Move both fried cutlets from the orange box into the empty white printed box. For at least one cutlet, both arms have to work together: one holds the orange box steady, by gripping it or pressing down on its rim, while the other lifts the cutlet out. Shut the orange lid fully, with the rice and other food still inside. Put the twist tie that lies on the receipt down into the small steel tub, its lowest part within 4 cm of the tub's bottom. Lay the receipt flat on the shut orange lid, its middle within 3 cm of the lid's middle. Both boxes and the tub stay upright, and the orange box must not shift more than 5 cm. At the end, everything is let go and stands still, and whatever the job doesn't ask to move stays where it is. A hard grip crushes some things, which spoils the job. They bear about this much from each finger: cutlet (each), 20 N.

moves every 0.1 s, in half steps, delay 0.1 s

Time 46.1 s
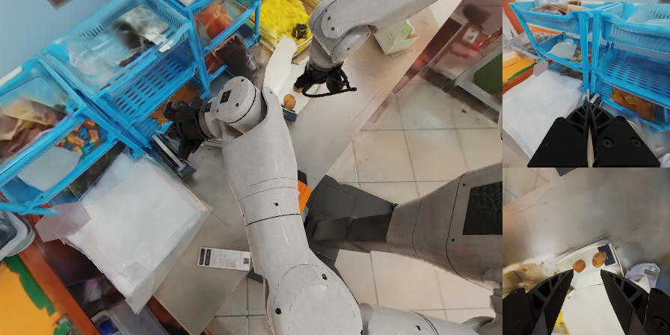C574 R549656361507597521418518445043e608544350 L451638312423563512516500599002e523590229

L557610608e553582605
L576626603e568586605
L583618584499502494498e570574586
L565584551499502494498e553550554
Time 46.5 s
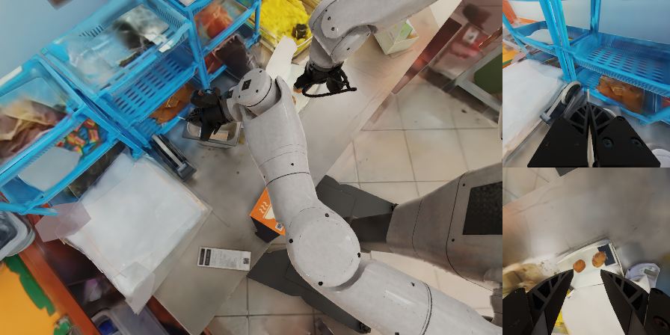C574 R549656361507597521418518445043e608544350 L460656331423563513516500599002e532603246

L534542519e525522524
L508514503
L499504498
hold
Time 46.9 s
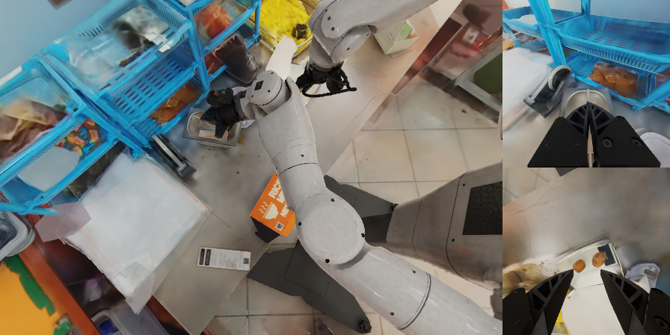C574 R549656361507597521418518445043e608544350 L466664335424564513517499599002e537608251

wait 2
L500518496
L499534494497502499498
L498544492
L500542496
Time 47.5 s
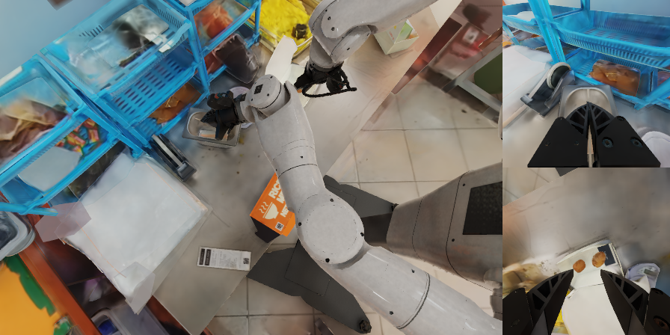C574 R549656361507597521418518445043e608544350 L466667335425564513518500598002e538610252

L502542499
L502542499
L501540497
L502540499
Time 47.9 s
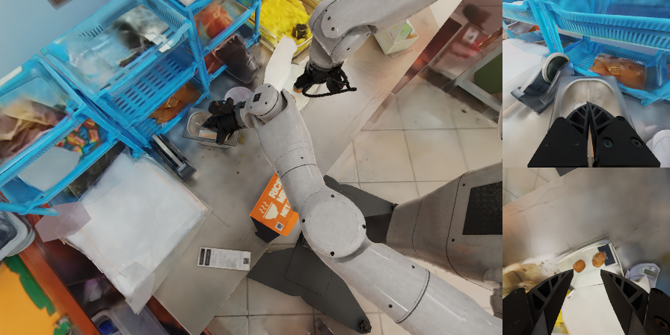C574 R549656361507597521418518445043e608544350 L465675335425565513518500598002e541612253

L502526499500500500516
L504512498500500500516
L502502499500500500511
hold
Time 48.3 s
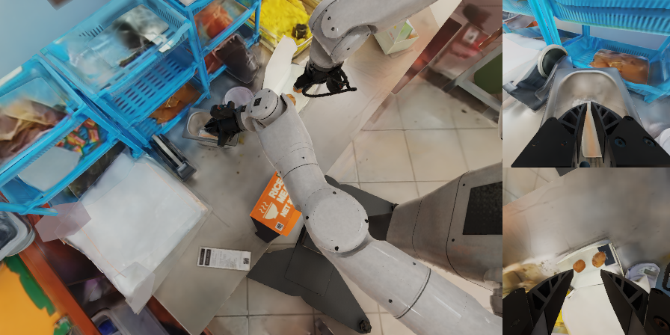C574 R549656361507597521418518445043e608544350 L466679335425565514518500598016e543614255

L498502496
L498502496
hold
hold
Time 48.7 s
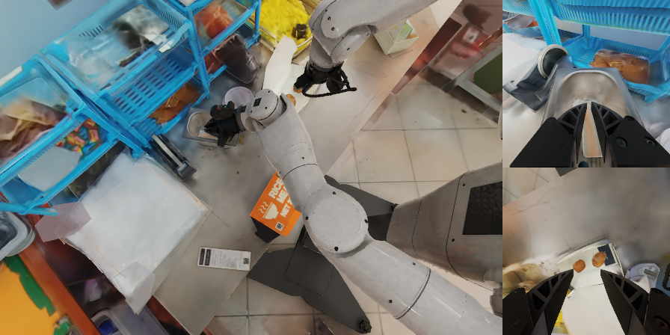C574 R549656361507597521418518445043e608544350 L466679335425565513518500598017e542614254

hold
L514458498
L529416495
L527388491
L524390482
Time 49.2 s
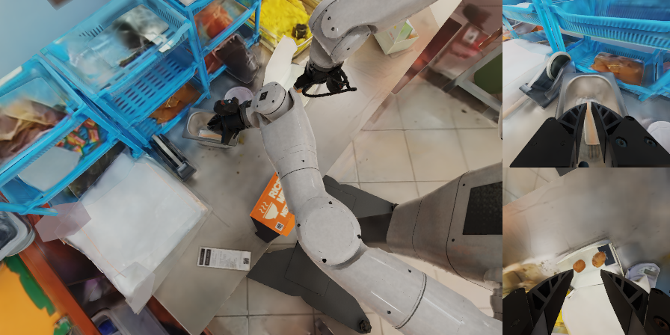C574 R549656361507597521418518445043e608544350 L469673334425565512517501598017e538612250

L516408450
L508422425
L500434407
L500434409e457452405
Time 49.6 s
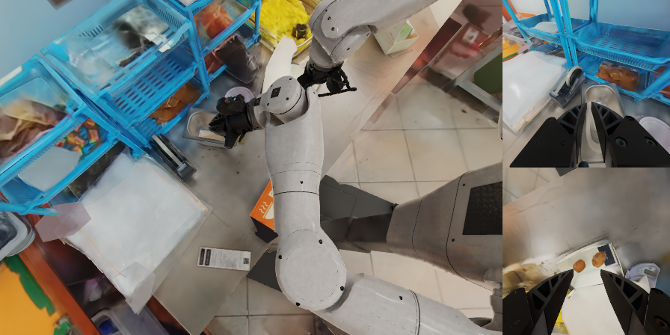C574 R549656361507597521418518445043e608544350 L474653322425565513518501598017e527606235

L503434410501500502540e463440409
L499426405500500504540
L497454444501500502540
L496480482501500502524
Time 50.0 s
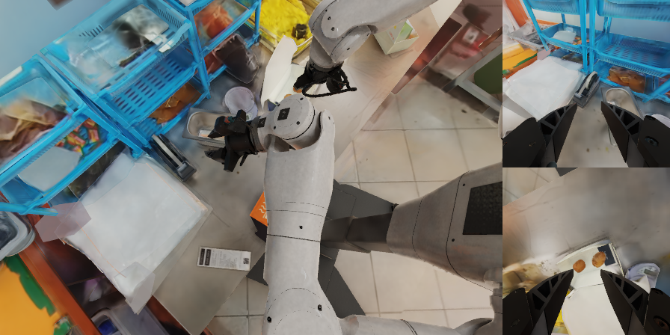C574 R549656361507597521418518445043e608544350 L475642305425565513518501598056e520598218

L501496502500500500512
hold
L501496502
L501496502
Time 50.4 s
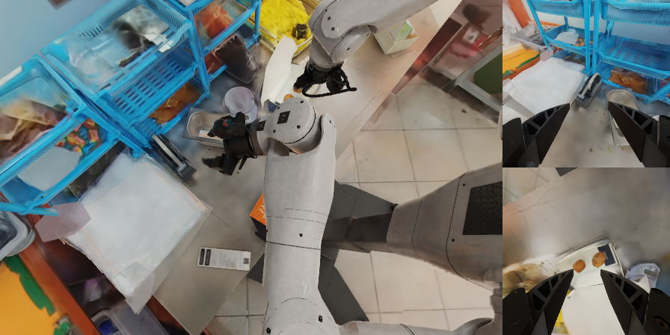C574 R549656361507597521418518445043e608544350 L475641303425565513517501598073e520597216

hold
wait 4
L496516487500500496500e498508487
L486556449496498482500e499530456
L482608393492494464500e506556415
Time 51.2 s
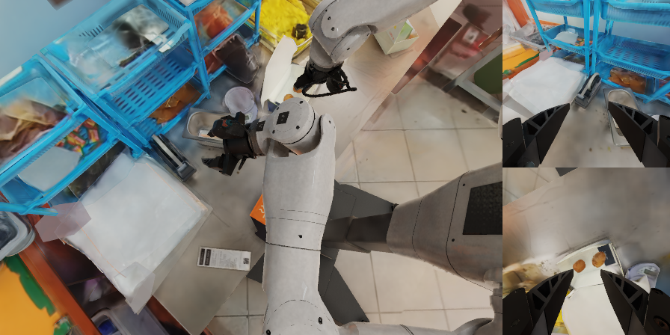C574 R549656361507597521418518445043e608544350 L475641303425565513518500598073e520597216

L486648342492490451500e516572377
L498666303494488445500e535572352
L517664281494488445500e554560341
L537642278493488448500e567540348
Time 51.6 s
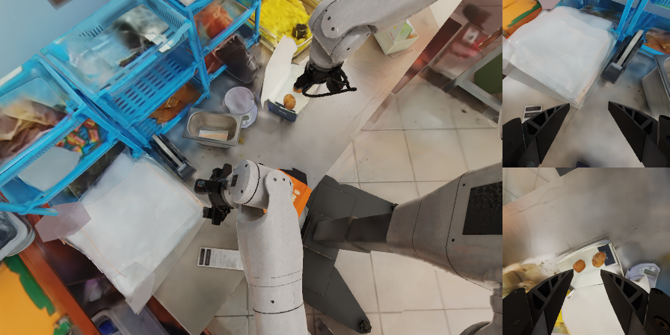C574 R549656361507597521418518445043e608544350 L474669272452588507514500599073e525610191

L549608297493490457500e568518369
L545572336496492469500e560502398
L532542396498494481500e540496436
L515520453498496492500e518496473
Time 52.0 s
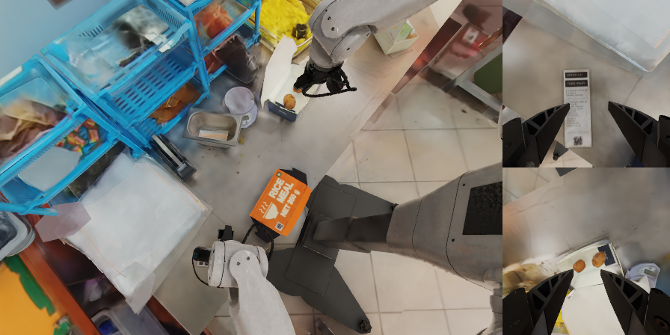C574 R549656361507597521418518445043e608544350 L481688237477597503509500600073e536614168

L507506488
L504502498
L503502496
L503502496
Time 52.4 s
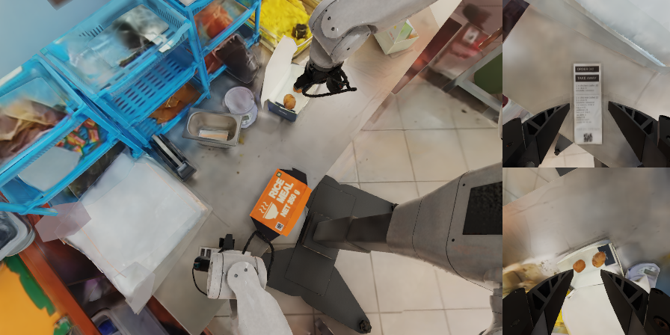C574 R549656361507597521418518445043e608544350 L483689233479598502508500600073e537614166

L504502498
L502502499
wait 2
L501516497498502501500
L503532496
L504536498
L503530501
L501520502
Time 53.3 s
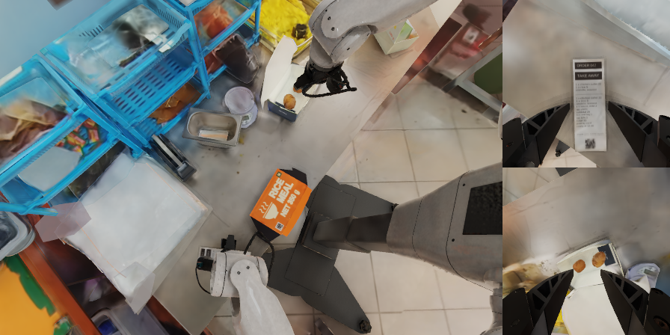C574 R549656361507597521418518445043e608544350 L483693233479598502509500600073e538615166

L500514500
L498508501e495492503
L500508500e493492503
L501508497499500498495
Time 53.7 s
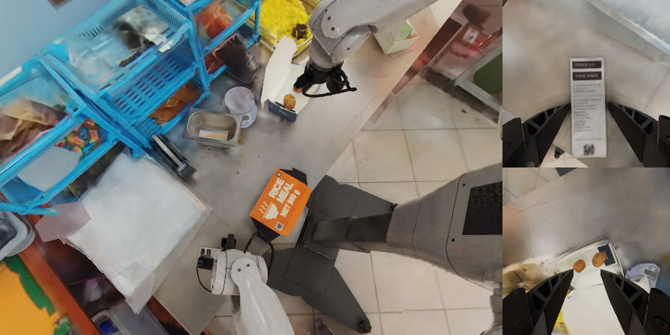C574 R549656361507597521418518445043e608544350 L483696234478598502509500600073e538615166

L502508495499500498495
L503508496499500498492
L505508497499500498492
L505508497499500498492
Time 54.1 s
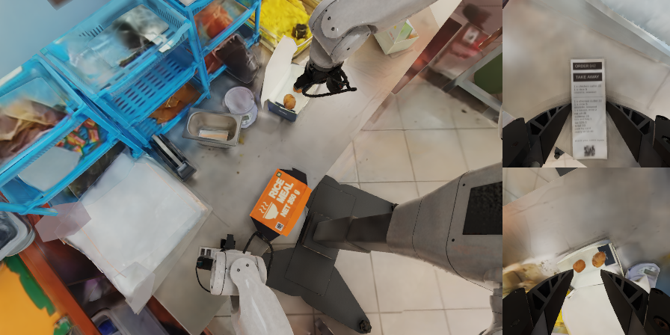C574 R549656361507597521418518445043e608544350 L482696233478598502509500600066e537614166

L505508497499500498492
L505504497499500498492
L505504497499500498492
L505502497499500498492
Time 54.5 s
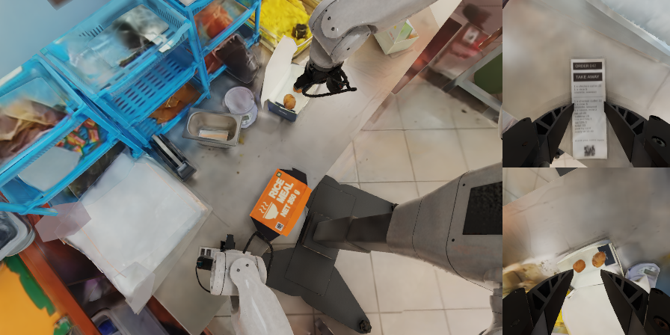C574 R549656361507597521418518445043e608544350 L482696233479598502509500600056e537614166

L505502497499500498492
L504502498499500498492
L504502498499500498495
L504502498499500498495
